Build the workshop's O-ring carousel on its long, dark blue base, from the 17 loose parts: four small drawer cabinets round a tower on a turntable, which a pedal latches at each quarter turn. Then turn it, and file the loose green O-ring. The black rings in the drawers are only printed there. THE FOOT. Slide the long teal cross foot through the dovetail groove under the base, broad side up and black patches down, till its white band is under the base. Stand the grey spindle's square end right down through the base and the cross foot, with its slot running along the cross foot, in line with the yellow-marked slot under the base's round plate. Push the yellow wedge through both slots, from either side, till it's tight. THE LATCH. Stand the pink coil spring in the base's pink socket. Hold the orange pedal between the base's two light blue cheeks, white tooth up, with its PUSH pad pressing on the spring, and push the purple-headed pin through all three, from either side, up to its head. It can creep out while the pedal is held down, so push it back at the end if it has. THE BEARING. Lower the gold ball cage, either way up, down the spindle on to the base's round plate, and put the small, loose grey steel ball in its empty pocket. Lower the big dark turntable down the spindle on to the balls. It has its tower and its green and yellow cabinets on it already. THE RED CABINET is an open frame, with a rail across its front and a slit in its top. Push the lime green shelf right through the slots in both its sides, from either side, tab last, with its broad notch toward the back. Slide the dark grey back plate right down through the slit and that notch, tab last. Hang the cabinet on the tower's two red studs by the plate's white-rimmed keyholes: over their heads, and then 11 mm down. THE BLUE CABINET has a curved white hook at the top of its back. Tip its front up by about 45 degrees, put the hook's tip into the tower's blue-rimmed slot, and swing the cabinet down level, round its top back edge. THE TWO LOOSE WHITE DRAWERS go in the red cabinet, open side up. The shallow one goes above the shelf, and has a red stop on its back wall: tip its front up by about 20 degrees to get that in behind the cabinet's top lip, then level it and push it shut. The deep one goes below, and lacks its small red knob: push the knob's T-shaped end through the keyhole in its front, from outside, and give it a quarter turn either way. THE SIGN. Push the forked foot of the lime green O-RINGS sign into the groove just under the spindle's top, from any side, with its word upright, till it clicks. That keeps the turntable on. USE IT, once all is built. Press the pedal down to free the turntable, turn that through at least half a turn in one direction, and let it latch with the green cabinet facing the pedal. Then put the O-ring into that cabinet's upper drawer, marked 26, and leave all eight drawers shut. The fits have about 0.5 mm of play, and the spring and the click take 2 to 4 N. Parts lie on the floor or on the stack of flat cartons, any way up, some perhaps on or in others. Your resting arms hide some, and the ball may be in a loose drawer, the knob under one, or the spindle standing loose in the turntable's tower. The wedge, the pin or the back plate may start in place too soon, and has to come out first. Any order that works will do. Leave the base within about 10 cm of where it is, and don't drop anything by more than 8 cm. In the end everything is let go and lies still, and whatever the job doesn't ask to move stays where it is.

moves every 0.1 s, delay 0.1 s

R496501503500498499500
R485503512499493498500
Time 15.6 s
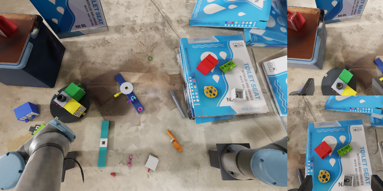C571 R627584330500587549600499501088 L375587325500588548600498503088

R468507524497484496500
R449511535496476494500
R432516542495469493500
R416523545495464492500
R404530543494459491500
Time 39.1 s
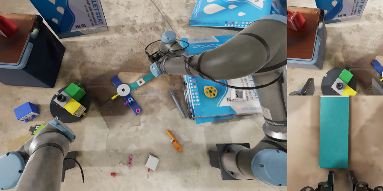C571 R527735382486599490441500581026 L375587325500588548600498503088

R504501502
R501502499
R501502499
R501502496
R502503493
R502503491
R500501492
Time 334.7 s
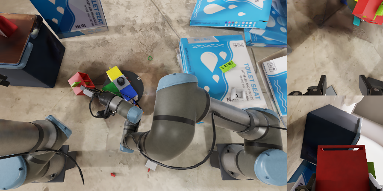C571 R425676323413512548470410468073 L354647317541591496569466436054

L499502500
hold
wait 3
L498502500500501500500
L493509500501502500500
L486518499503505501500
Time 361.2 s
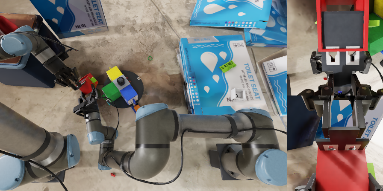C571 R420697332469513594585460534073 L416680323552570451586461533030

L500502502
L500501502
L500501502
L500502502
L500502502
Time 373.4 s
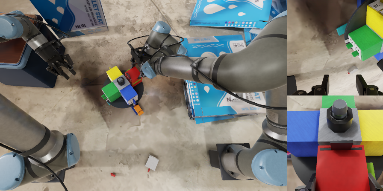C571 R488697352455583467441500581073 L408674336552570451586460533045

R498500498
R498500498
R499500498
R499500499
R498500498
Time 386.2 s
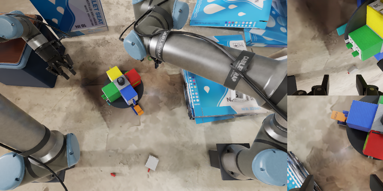C571 R509658345510596474422524558085 L408674336552570451586461533045

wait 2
R503501502
R513504507499499500500
R528509514498497500500
R545514521496495500500
R560518524495494500500
R573522526493494500500
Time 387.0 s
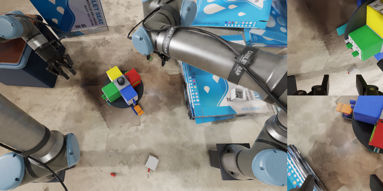C571 R520661351510595471420525554085 L408674336552570451586461533045

R584525524491493500500
R593527521490493501500
R600528515489492503500
R605528508488492505500
R607527501487492506500
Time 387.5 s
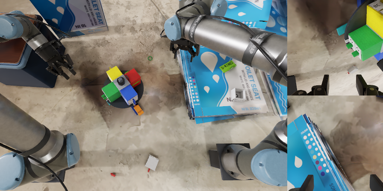C571 R560672361512591459413530541085 L408674336552570451586461533045

R608526492487492507500
R605525484487493509500
R600523476487493511500
R592521470488494512500
R584519465489495512500
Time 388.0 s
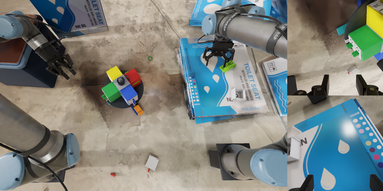C571 R608682355505582443406523524085 L408674336552570451586461533045

R574517463491496512500
R564514463492496512500
R553512466493497511500
R541509470494498510500
R530507477496498507500
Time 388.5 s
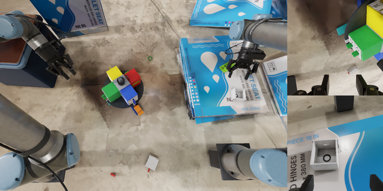C571 R639689340495574433402508516085 L408674336552570451586461533045

R518505485498499505500
R508503493
R502502498
hold
hold
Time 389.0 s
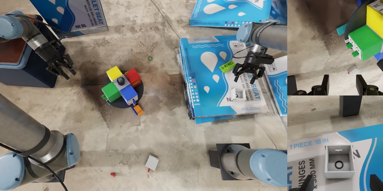C571 R645691335491572431401503515085 L408674336552570451586461533045

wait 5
R499504496
R499508491
R499512488
R499511489
R499506494
R498506494
R498506494
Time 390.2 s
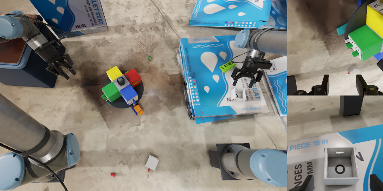C571 R645695331491571431401503515085 L408674336552570451586461533045

R498507492
R499506493500499500500
R499506494
R499506495
R499505495
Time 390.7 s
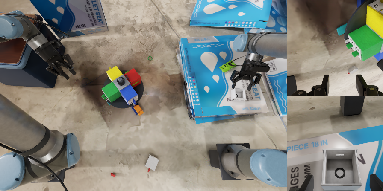C571 R644698327491571431401502515085 L408674336552570451586461533045

R499505495
R499505495
R500505496
R500504496
R500503496
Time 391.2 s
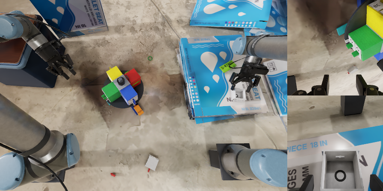C571 R644700326492571431401502515085 L408674336552570451586461533045

R499503496
R499503497
R499502498
R500502498
R500502498
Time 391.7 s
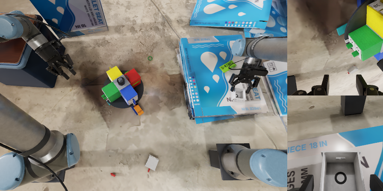C571 R644701324492571431401502514085 L408674336552570451586461533045

R499502498
R499502498
R499503498
R500503498
R500502497
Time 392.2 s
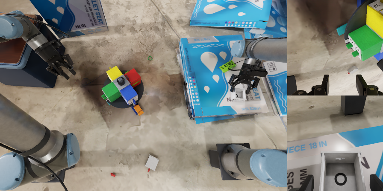C571 R644702324492571431401502514085 L408674336552570451586460533045

R499502497
R499502497
R499502498
R500502498
R500501499
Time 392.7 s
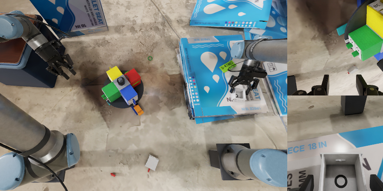C571 R644703323492571430401502514085 L408674336552570451586461533045

hold
hold
hold
R500500500499500499460
R500499500500500499460
R500499500500500500460
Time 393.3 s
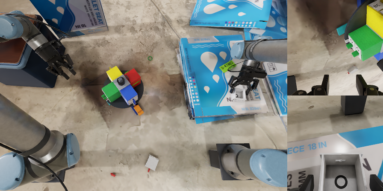C571 R644703322492571430401503515069 L408674336552570451586461533045

R500499500500500500460
R500499501500500500460
R500500501500500500460
R500501500500500500460
hold
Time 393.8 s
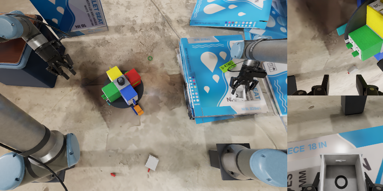C571 R644703322492571430401503515060 L408674336552570451586460533045

hold
L501500500501501499500
L506500498502504498500
L514501495504510497500
L523501492506516496500
L530501489508521494500
L535501485509526492500
L540502481509530491500
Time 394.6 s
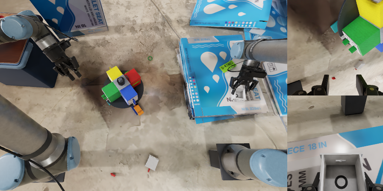C571 R644703322492571430401503515060 L417674333545571446587453511045

L543502478510534489500
L546502474510536488500
L547501471510539486500
L547502467509541486500
L545502464508543484500
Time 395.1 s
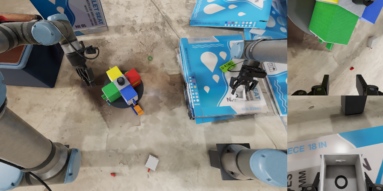C571 R644703322492571430401503515060 L437675322526574438568440457045

L544502461507544484500
L542501460506544484500
L539501459504544484500
L535501458503543484500
L532502458501542485500
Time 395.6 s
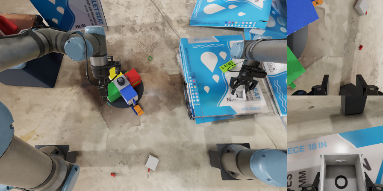C571 R644703322492571430401503515060 L458676303498577436500436423045

L528501459501540486500
L524501461499537487500
L520501464499534488500
L517501468498530490500
L514501472499526492500
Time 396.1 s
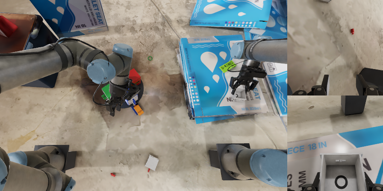C571 R644703322492571430401503515060 L468676287480579442450441437045

L510500477499521493500
L507500483499516495500
L504500490499510497500
L502501495499504499500
hold
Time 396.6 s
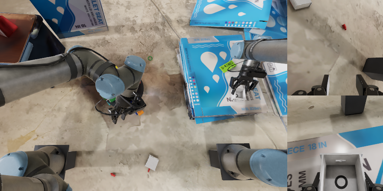C571 R644703322492571430401503515060 L472676279472580447430445455045

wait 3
L501501499500502500500
L503504495500506499500
L505508489499511497500
L508512483498517495500
L509517477497522493500
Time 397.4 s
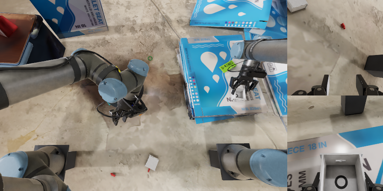C571 R644703322492571430401503515060 L473678276469580449425447462045

L511520471497527492500
L510523466496531492500
L510525462494536492500
L509527458493539491500
L507528455492542491500
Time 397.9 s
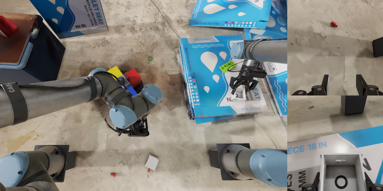C571 R644703322492571430401503515060 L478689260456582463410458512045

L505529452492543492500
L502529451491545493500
L499529451490545493500
L496528451489546494500
L493527452489546495500
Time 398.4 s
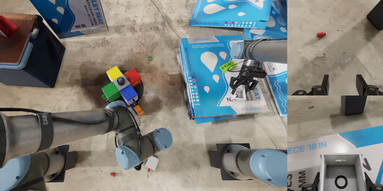C571 R644703322492571430401503515060 L479701240448584483433473569045

L491526453490545497500
L489524456490543498500
L487522459491541499500
L486520463491539499500
L485518467492536500500
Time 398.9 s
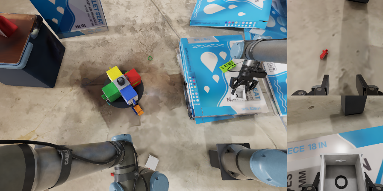C571 R644703322492571430401503515060 L475713220449586506493489599045

L486515471493531501500
L487512476494527501500
L489510481495522501500
L491507486497516500500
L495504492498509500500
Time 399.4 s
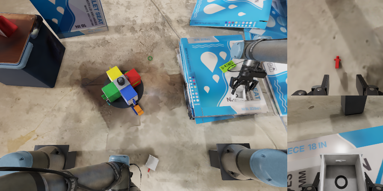C571 R644703322492571430401503515060 L469719207454586520539500592045

L498502497499504500500
hold
hold
hold
hold
L498505501501500500487
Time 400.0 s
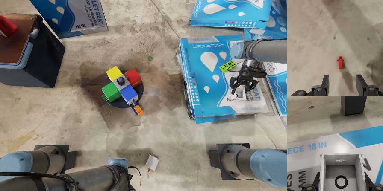C571 R644703322492571430401503515060 L468720207455587521543501591045

L495510502501500500487
L493514503501500500488
L493513502
L495509502
L495508502
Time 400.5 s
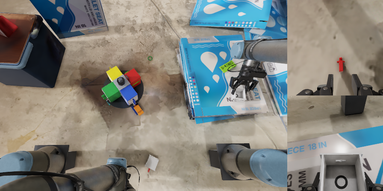C571 R644703322492571430401503515060 L466725207455587522543500590032

L495508503
L495509503
L496508503
L496508502
L496507502
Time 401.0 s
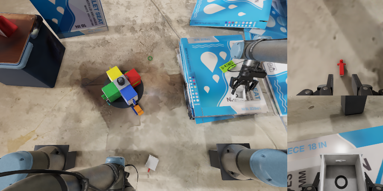C571 R644703322492571430401503515060 L464728208455587522543500590032

L496506502
L497506502
L497506502
L497505502
L497504502
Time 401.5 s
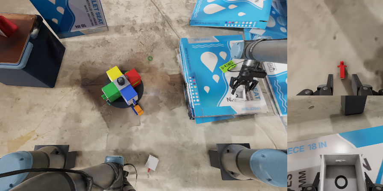C571 R644703322492571430401503515060 L463731209455587522543500590032

L497504502
L498504501
L498503501
L498502501
L498502501
